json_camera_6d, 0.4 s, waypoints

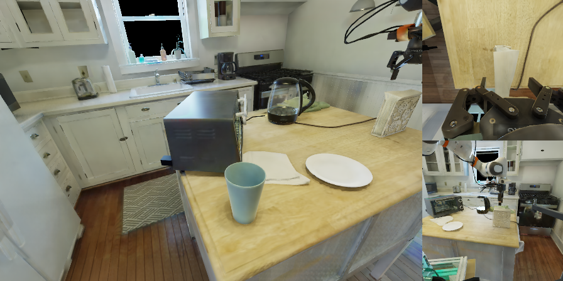R 736 -221 662, 7 89 46, -32 -41 85, 87. Camera 379, -7 -88 -47
{"arm": {"position": [0.736, -0.221, 0.662], "rotation": [-0.944, 0.207, -0.257, -0.323, -0.413, 0.852], "gripper": 0.087}}

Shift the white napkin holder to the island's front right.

{"done": true}
